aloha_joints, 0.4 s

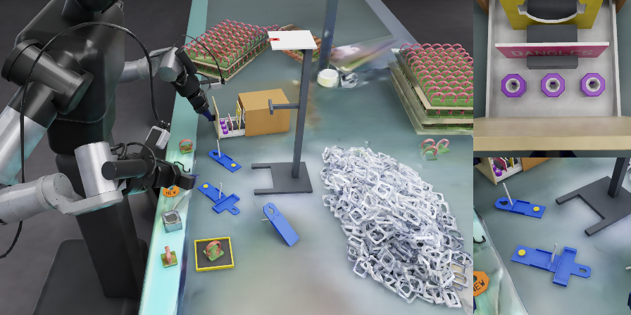R joints 26 -43 -35 -135 -106 75 -145, 250 -225 271, 43 75 -50, 87 -50 0, 103. L joints 12 22 1 -128 13 79 70, 311 319 63, 50 9 -86, 18 -98 0, 9. Camera 384 -1032 962, 1 78 -63, 100 -2 -1
[0.206, 0.378, 0.024, -2.240, 0.221, 1.371, 1.227, 0.09, 0.448, -0.746, -0.612, -2.352, -1.851, 1.302, -2.536, 1.00]

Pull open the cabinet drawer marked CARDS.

[0.328, 0.380, -0.005, -2.324, 0.203, 1.349, 1.213, 0.00, 0.448, -0.746, -0.612, -2.352, -1.851, 1.302, -2.536, 1.00]
